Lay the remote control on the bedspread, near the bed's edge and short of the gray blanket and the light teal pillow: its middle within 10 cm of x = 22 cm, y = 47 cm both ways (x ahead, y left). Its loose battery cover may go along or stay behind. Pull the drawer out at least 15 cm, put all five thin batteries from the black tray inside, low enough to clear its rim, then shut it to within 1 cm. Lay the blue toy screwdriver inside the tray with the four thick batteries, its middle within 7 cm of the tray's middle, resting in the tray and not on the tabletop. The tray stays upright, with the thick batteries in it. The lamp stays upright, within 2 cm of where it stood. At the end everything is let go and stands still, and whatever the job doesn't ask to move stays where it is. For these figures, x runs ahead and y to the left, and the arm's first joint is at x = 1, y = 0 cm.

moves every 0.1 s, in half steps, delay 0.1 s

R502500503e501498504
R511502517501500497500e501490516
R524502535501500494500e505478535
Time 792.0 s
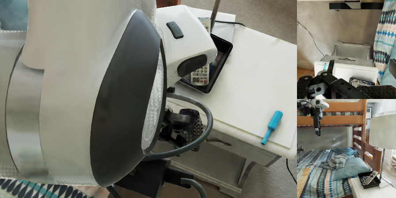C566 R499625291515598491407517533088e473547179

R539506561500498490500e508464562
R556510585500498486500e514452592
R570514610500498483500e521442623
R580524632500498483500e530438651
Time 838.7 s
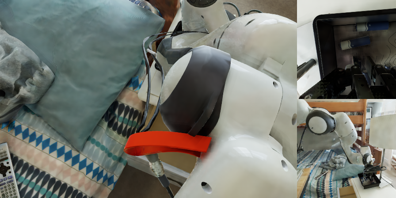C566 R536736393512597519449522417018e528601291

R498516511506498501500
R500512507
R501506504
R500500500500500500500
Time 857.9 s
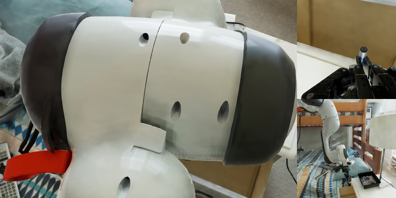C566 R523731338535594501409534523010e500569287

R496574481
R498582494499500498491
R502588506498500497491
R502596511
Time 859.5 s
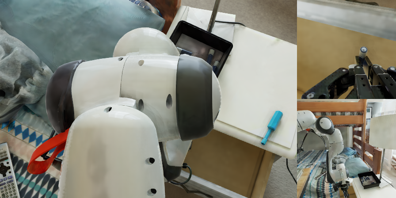C566 R523775332540592495411540522010e494609301

R497532514
R498530511
R498528511
R497526509
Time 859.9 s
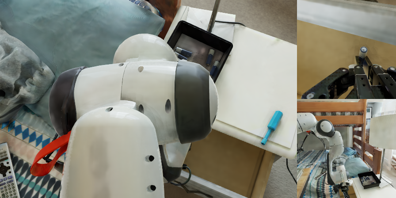C566 R523779332540592496411540522010e494614302

R497524509
R497522509
R497518509
R497512509
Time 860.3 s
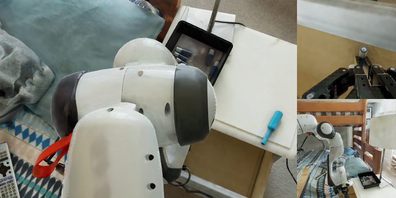C566 R523782332540592496411540521010e494616302

R498508508502500503514
R497504507502500503514
R497504507502500503514
R497504507502500503505
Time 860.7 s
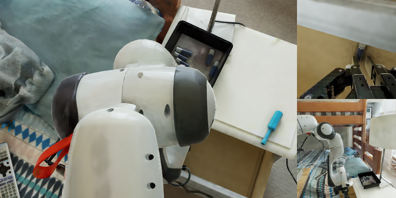C566 R523783333540592496411540521018e494617302

R499504506
R499504503
hold
hold
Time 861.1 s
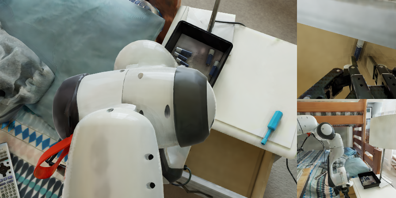C566 R523783333539592497410538522023e494618302

hold
hold
hold
hold
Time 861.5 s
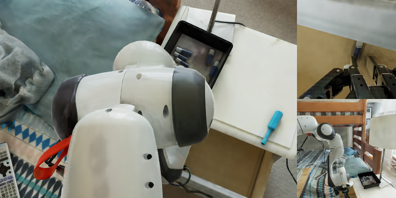C566 R523783333539592497410538522023e493618302

hold
R502458499
R501420497
R501372497
R497334492
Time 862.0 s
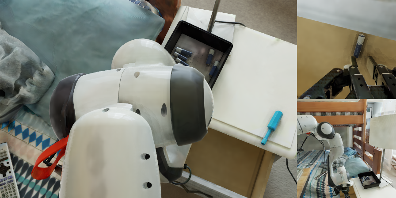C566 R523780335539592498410538522023e493615301

R495360486497500499493
R493350478493490500493
R492344471489480498495
R494328473486466497500
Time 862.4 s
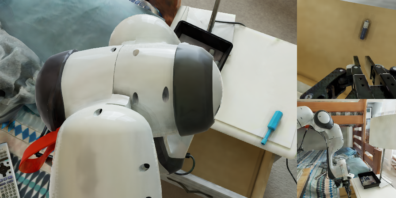C566 R523763338538593500410537521016e493599300

R495360475488472496500
R493352476487466495500
R495356493485460496500
R499352513483452497500
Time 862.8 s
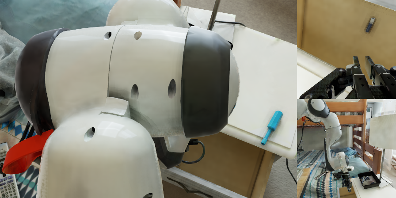C566 R522745338538592502408538505016e494582294

R505372528485448503500
R511394534487448509500
R515424540487448513500
R518444548490450517500
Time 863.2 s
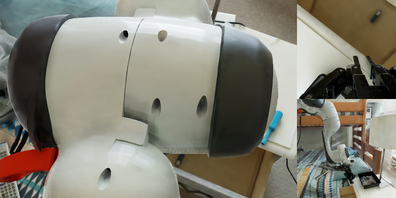C566 R522729346535593507409536479016e498571287

R517460564491450518500
R514468580494448519500
R511476565496460515500
R511484570497462514500
